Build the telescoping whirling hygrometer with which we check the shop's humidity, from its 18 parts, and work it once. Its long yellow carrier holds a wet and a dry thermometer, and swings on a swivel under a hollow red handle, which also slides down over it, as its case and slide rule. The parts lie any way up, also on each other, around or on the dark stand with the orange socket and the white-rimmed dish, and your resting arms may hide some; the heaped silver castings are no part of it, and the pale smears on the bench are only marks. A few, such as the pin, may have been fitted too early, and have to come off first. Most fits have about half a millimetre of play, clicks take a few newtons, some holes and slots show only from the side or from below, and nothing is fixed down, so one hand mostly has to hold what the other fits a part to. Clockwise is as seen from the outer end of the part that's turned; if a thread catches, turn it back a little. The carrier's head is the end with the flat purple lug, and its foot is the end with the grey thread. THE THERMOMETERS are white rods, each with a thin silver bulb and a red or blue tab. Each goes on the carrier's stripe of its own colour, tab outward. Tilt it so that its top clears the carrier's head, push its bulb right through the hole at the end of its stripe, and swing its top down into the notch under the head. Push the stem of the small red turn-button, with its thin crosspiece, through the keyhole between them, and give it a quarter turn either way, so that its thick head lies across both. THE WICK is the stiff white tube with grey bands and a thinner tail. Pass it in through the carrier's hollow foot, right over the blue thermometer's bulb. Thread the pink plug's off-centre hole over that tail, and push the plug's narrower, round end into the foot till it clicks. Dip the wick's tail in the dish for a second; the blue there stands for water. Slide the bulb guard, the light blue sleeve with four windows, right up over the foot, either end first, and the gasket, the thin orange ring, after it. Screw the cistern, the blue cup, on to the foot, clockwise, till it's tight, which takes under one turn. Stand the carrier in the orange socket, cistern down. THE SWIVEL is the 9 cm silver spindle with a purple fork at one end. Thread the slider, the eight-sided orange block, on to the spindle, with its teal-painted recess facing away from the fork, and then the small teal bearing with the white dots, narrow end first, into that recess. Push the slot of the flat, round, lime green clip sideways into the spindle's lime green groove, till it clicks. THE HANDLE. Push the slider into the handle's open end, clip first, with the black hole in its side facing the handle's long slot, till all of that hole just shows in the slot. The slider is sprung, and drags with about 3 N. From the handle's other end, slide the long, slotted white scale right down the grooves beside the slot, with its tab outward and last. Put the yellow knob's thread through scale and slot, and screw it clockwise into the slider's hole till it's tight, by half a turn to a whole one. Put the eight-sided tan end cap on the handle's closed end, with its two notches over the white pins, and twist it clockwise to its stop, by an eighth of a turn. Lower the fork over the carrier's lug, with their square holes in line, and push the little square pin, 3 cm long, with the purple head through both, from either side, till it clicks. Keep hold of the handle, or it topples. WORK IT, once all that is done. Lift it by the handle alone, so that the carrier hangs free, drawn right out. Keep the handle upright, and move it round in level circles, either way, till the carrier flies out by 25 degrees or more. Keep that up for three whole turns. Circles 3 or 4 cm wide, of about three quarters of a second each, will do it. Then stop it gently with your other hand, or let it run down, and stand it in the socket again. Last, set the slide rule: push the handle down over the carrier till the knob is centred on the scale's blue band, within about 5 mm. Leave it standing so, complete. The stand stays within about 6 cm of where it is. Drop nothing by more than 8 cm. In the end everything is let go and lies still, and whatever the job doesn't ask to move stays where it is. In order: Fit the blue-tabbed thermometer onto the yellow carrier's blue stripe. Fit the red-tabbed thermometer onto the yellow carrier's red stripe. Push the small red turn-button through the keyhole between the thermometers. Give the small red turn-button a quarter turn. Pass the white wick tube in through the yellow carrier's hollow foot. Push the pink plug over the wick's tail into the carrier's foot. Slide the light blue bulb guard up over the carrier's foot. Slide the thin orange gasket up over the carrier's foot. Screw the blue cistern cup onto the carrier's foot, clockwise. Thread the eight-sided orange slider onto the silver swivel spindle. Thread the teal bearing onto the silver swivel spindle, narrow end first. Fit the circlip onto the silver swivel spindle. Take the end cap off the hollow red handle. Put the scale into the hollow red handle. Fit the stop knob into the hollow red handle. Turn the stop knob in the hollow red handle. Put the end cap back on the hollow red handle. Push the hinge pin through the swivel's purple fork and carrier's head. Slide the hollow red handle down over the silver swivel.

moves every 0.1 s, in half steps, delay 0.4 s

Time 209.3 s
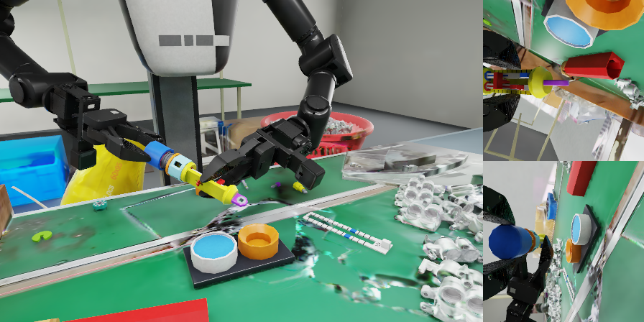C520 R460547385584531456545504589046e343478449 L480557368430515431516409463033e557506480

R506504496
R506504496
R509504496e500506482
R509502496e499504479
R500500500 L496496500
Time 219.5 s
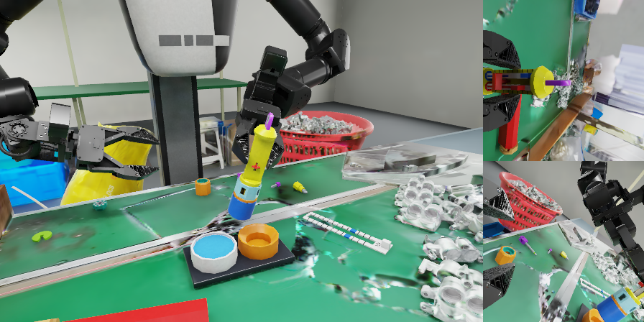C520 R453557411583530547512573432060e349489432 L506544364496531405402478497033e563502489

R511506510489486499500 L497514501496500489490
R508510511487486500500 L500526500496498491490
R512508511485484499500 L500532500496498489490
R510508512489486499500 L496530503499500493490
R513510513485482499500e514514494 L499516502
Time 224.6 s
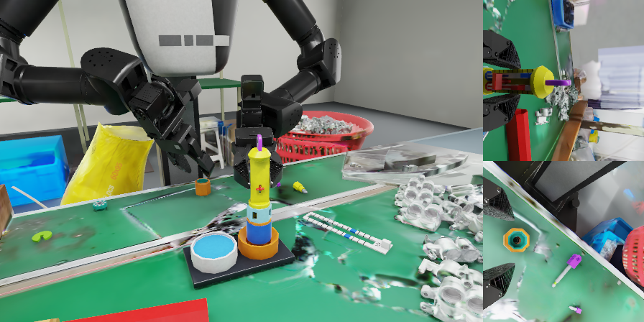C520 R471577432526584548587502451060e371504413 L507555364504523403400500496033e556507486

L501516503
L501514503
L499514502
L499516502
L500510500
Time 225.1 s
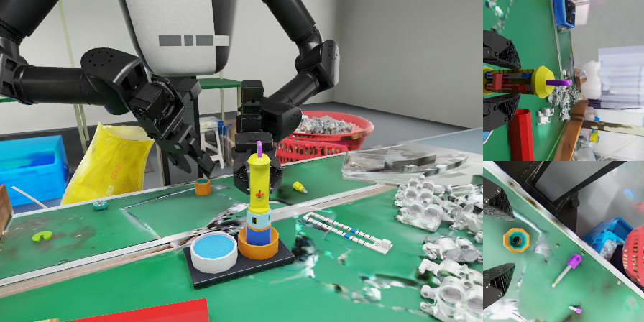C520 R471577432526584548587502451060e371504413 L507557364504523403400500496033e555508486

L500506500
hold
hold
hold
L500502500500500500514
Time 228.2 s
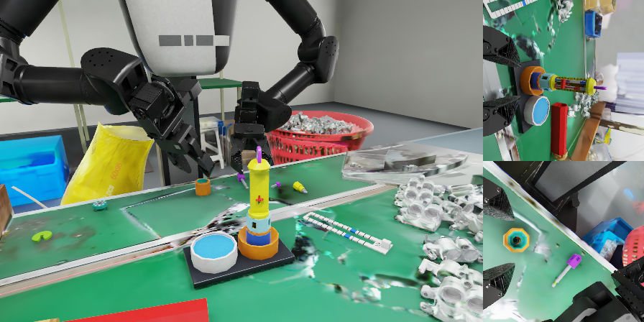C520 R471577432526584548587502451060e371504413 L504565407503533406401491493038e560500508

L497530572508496502500
L497530572508496502500e486494533
L494528571510496503500
L495528567510494503500
L494526566509494500500
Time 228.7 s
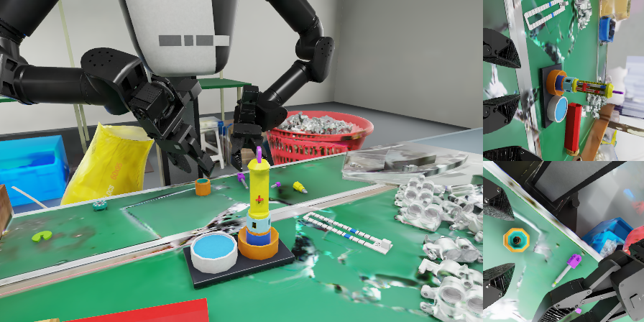C520 R471577432526584548587502451060e371504413 L504572424504538408401488490036e558498515

L489526571510494498500
L484522563513492496500
L482516554514492494500
L480508539510494494500
L487504522505496498500
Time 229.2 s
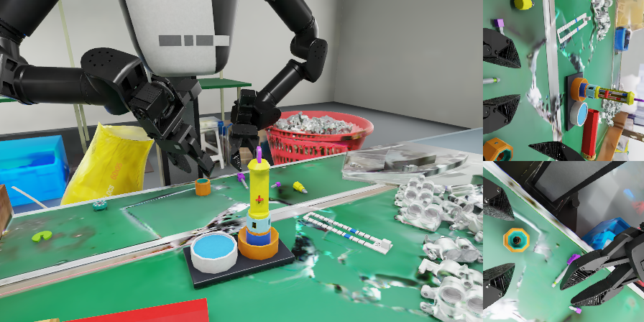C520 R471577432526584548587502451060e371504413 L503578440508545411402488486036e555497520

L489504517505496498500
L493506519506494496500
L488504519506496496500
L490502515
L492502512503498499500
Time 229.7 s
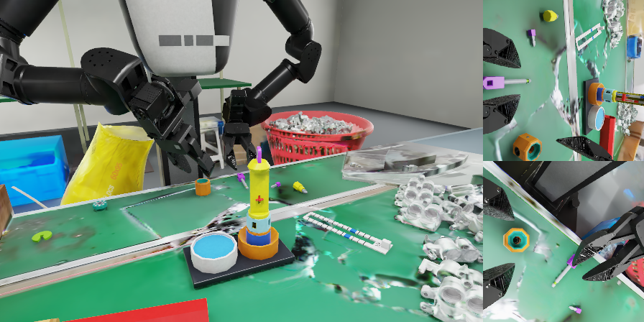C520 R471577432526584548587502451060e371504413 L500582451515552416402495479036e551497524

L495502511504496497500
L495502511
L493502510503498499500
L495502511504498497500
L496502509
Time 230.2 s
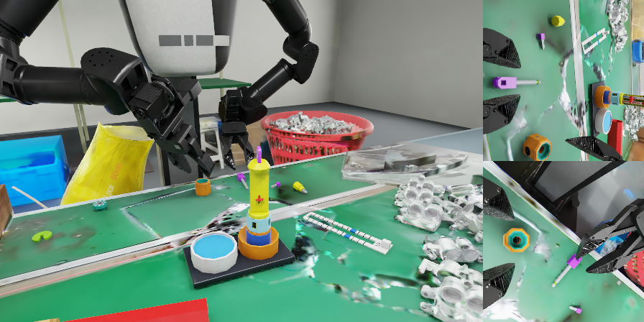C520 R471577432526584548587502451060e371504413 L499582455519555419403499477036e550498525

L495500502
hold
hold
hold
hold
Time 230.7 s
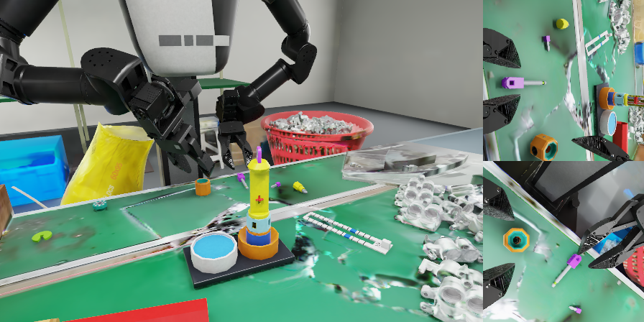C520 R471577432526584548587502451060e371504413 L498583457520556420403500476036e548498526

R501506503 L500508496
R502512505 L502516492
R501516507501502498500 L504518488499498502500
R499514506 L505514487
R496512507 L504514488
R498508504 L503508490
R500508504 L502508492
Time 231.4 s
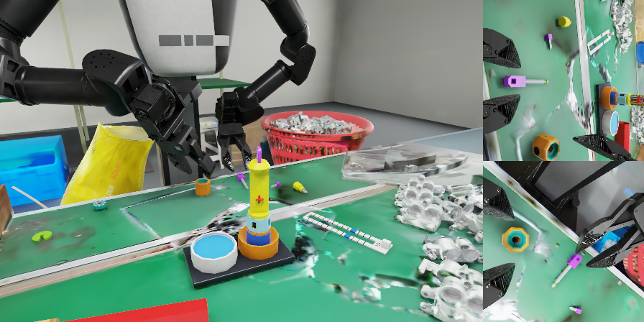C520 R472579432527584548587501451060e372504414 L498585456521556420403500475036e547499526

R500510504 L502508492
R500512504 L504510491
R500510504502502501500 L504508491
R500508504 L503508490
R500508504 L503508490
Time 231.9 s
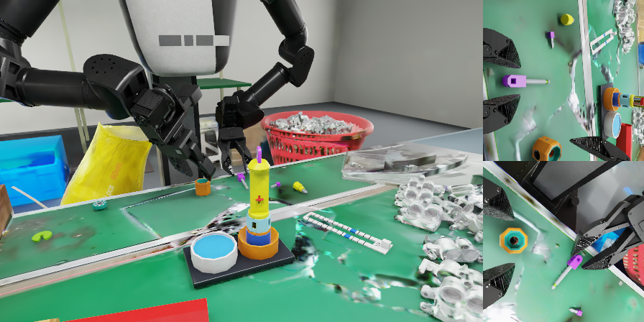C520 R472581433527584548587501450060e372505414 L498588455521556420403500475036e546500525

R500508504 L503508490
R500508504 L504506493
R501508503 L503502495500498500489
R501510503 L502500496500498500489
R501510503 L502498496500500500492
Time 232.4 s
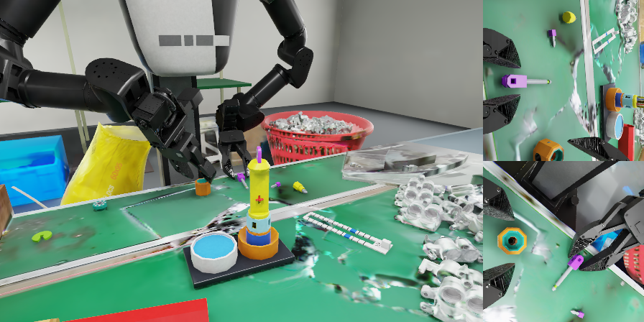C520 R472583434527583548586501449060e372505415 L498590454521556420403500475036e545502524

R500510504
R501508503 L502500496
R500508504
R501508503
R499506502500500500487 L501500498500500500480
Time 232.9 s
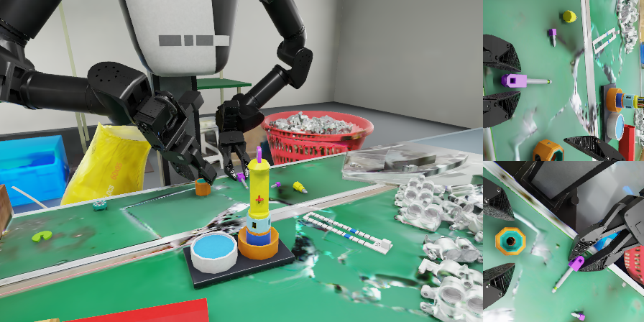C520 R473585435527583548586501449060e373506415 L498590453521556420403500475026e545502524

R499504502500500500487 L500500500500500500480
R499502502500500500490 L500500500500500500486
L500500500500500500489
L500500500500500500489
L500500500500500500489
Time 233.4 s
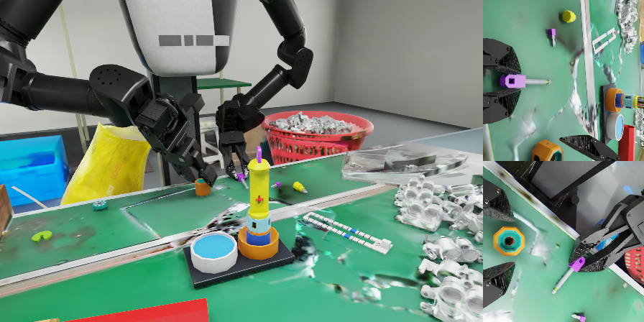C520 R473586435527583548586501449054e373506416 L498590453521556420403500475019e545502524

hold
R500502500500500500477
R500500500500500500477
R500500500500500500482
R500500500500500500485
R500500500500500500485
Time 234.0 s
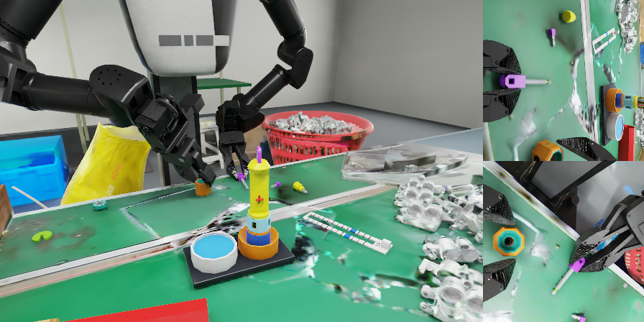C520 R473586435527583548586501449042e373506416 L498590453521556420403500475018e545502524

R500500500500500500485
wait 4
R500470496499498497490 L500474500499506502490
R500440491498494495490 L498448499497512505490
R501444485497492492490 L499458497496514504490
R502464483496492491490 L498482499496512504490
R498474481496494491490 L498494499498512504490
R500474482497492492490 L500494500498512504490
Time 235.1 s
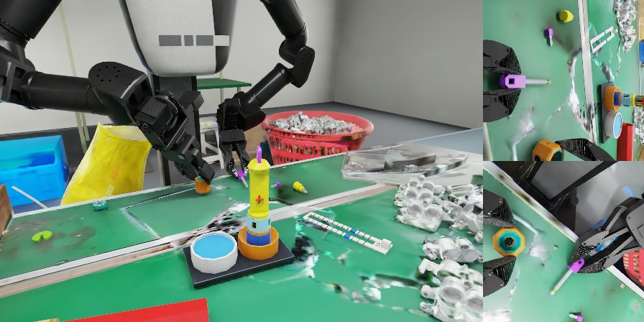C520 R473580435527583549587500451040e372505415 L498586453517556419402498479018e548500524

R499474479497492492490 L501494498498512504490
R500474482497494492490 L500494500498512504490
R498476481496494491490 L499494497497512505490
R500474482495490488490 L499494497497514505490
R499474479495490488490 L500494496498514504490
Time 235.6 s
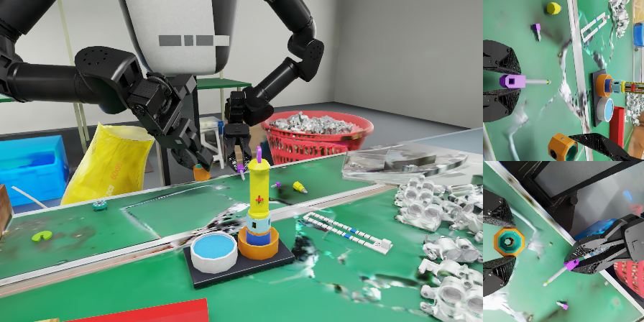C520 R473573432530582549590492458040e369502412 L498583452506555416401494490018e555495523

R497474479494492490490 L502494496498514504490
R496474480494492490490 L500494496497514505490
R496474482495490488490 L501494494497516505490
R495476479494488486490 L499494493497518505490
R493476479494488486490 L500492491496518504490
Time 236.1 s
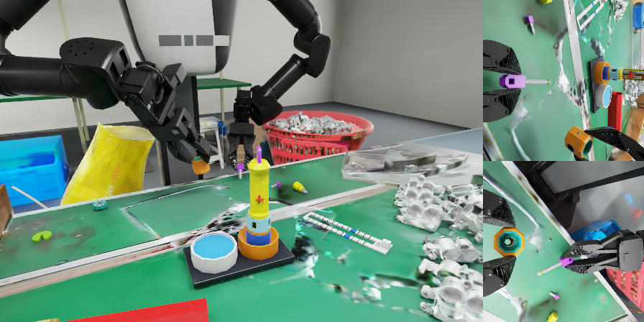C520 R473566428534581549592482466040e366498408 L497582451493553415401490502018e560492522

R493480479494490490490 L500492491496516504490
R492480480491490487490 L499494488497518505490
R492478480491486482490 L499492488497522505490
R488480480490486484490 L501490485496522504490
R487482478489486481490 L498490481496526507490
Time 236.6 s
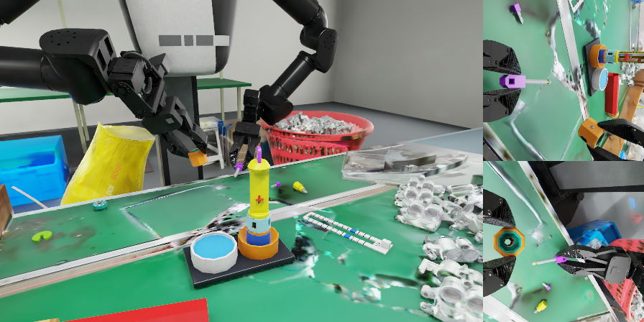C520 R472560425538579549593470477040e362493405 L496580449477549416403485518018e565489519

R481482479487482478490 L496488476496530509490
R485492481491488487490 L504492479496520504490
R488494485491490487490 L504492479496518503490
R488490487489486481490 L495490479497526505490
R484496487489488486490 L501492476496522504490
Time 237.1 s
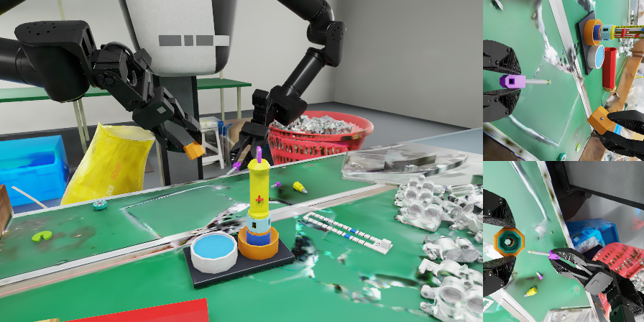C520 R469554422545575548587451494040e359487403 L494578445454545423411479541018e570485516

R487498487490490484490 L502490474496520504490
R487496491489486481490 L498490477497524505490
R486498488489488486490 L503490472496520504490
R489498490490488484490 L503492472496520504490
R488500492489486481490 L496492473497524505490
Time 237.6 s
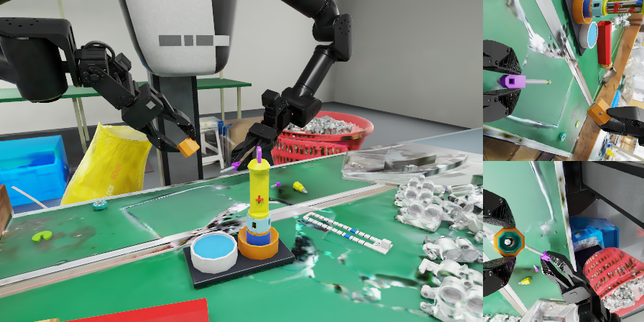C520 R466552421551571548578438508040e356483401 L493576440438540433422476558018e573484512

R488502492490488484490 L497490470496522504490
R490502493489488486490 L497490470496522504490
R491502496488488483490 L497490471497524505490
R492500494490488484490 L498488468495522506490
R493500496490486484490 L497488470495522506490
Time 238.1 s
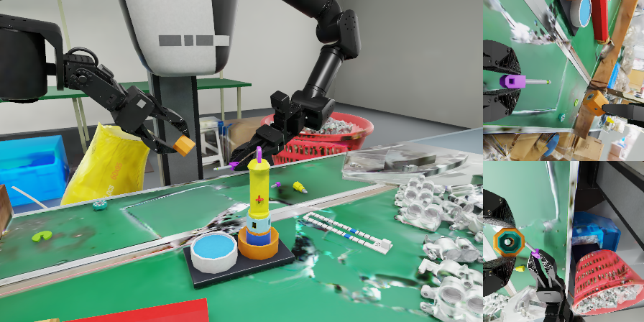C520 R464552419556567548565428523040e355481401 L492573434423535447438474574018e574484506

R496502494489486481490 L497488471497524505490
R499502497490488484490 L499488470496522504490
R501502498490490484490 L499488470496520504490
R504498500491488482490 L496490476497520505490
R504500500492488485490 L496488476497520505490
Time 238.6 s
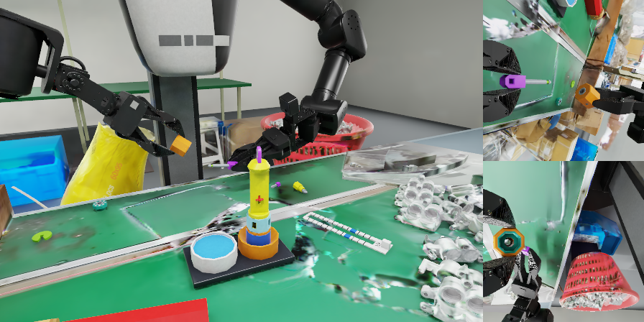C520 R462552419561562550549422538040e354480402 L491570429411529465457472586018e574488499

R504500500493492487490 L498492481496514503490
R508500502495496493490 L501494485496510503490
R511502501497498496490 L500496491498510504490
R516504499497498496490 L497494487498510504490
R513504500497496496490 L497494487498510504490
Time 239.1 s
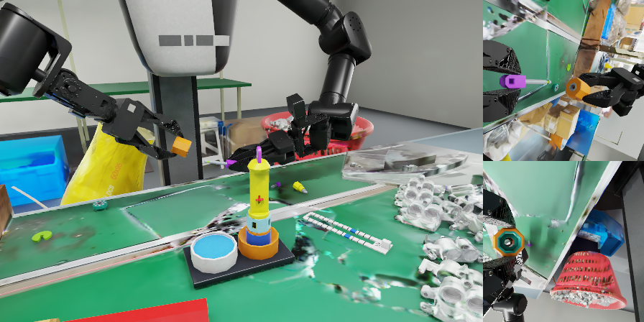C520 R462553419564557551534419548040e354481403 L490567424405524480474474593018e573491491

R513502500 L499494488499508502490
R512502499500498496490 L500496491499506502490
R510504498 L499496493497506501490
R510504498499498497490 L497496492497506501490
R509502500 L498496495499506502490
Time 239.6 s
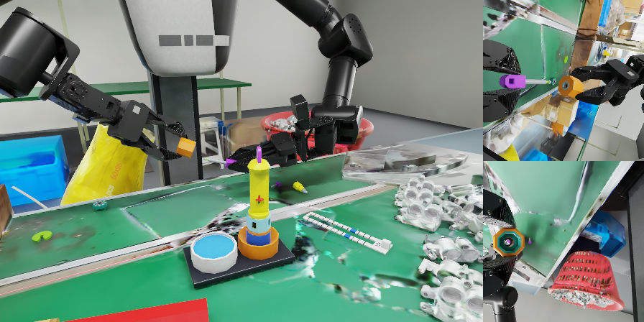C520 R465554419564557551531420551040e356483403 L490566422403522489483473595018e571493486

R504500500 L498496495499506502490
L499496493498508504490
L498494490498510504490
L499494488499508502490
L498494490499508502490
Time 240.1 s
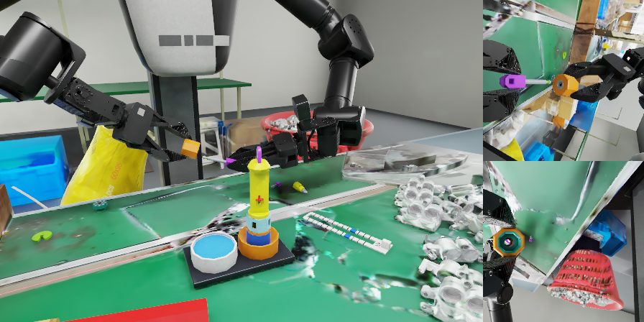C520 R467555420565556552528419552040e357485403 L490565421402520494489474596018e570494483

L497496492498508504490
L498494490496508503490
L498494490497508501490
L499496493
hold
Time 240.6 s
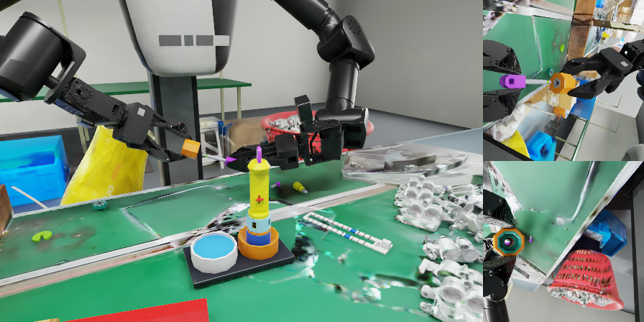C520 R467555419565556552528419552040e357485403 L490564420402518503498474597018e569496479

hold
hold
R506504496
R512506495498496499490
R519508498
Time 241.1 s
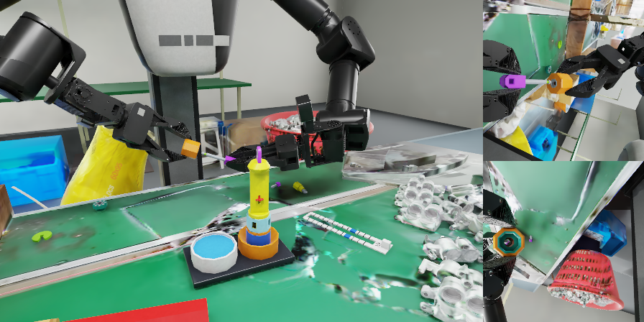C520 R467555419565556552528419552040e358486403 L490563419402517506501476597018e568496476

R523508498
R524510501
R524510501
R521508502
R515504501
R513504500
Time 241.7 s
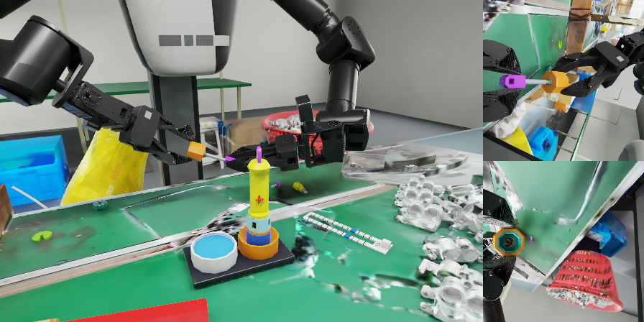C520 R471556419564556553527419553040e361489402 L489563418402517506501476597018e568497476

R515506501
R515506501
R513506500
R513504500
R512504499
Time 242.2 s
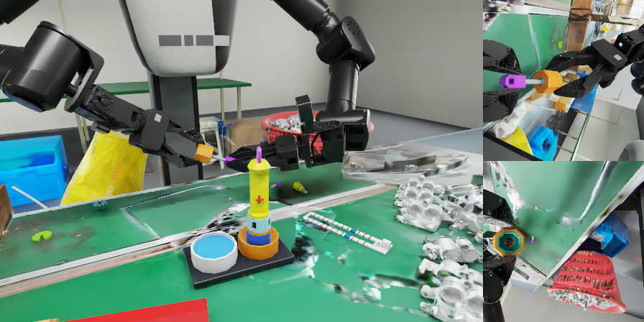C520 R476558419564556553527419553040e365493402 L489563419402517506501476597018e568497476

R509504500
R509504500
R509504500
R509502500
R509502500
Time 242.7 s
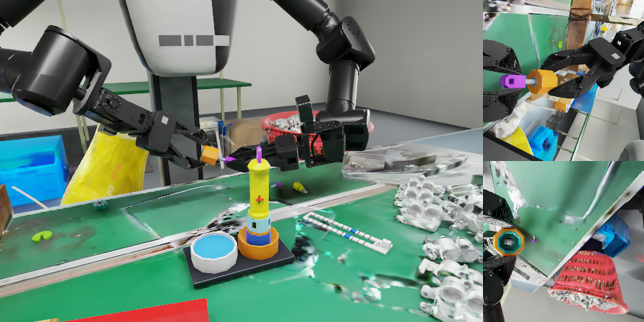C520 R479559420564556553527419553040e368495402 L489563419402517506501476597018e568497476

R509504500
R509504500
R509504500
R509504500
R509504500
